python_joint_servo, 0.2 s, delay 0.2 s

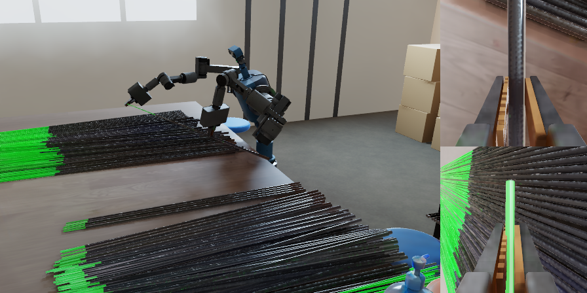R joints 25 66 -56 -126 -50 -62, 813 -364 144, 81 -4 -59, -57 -30 -76, 3. L joints -60 15 -111 -120 102 17, 406 389 158, 14 -28 -95, -88 -47 0, 9. Base. Camera 730 2212 770, -19 -92 -34, -98 20 0
right.servo_j([0.440, 1.152, -0.970, -2.190, -0.866, -1.076])
right.gripper.move(0.003)
left.servo_j([-1.051, 0.265, -1.932, -2.101, 1.784, 0.298])
left.gripper.move(0.009)
base.move(0.000, 0.000, 0.000)

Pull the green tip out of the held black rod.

right.servo_j([0.465, 1.162, -0.935, -2.160, -0.874, -1.105])
right.gripper.move(0.046)
left.servo_j([-1.087, 0.265, -1.911, -2.121, 1.817, 0.304])
left.gripper.move(0.000)
